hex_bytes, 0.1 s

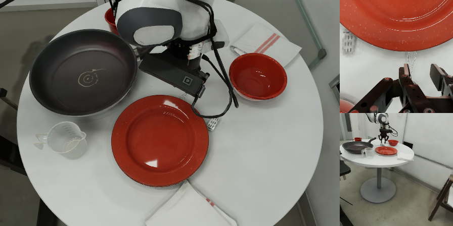R 37 570 377, 0 100 1, -86 -1 51, 36. Camera 640, 0 89 45, 100 -1 0

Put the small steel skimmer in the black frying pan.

800800800800800800979
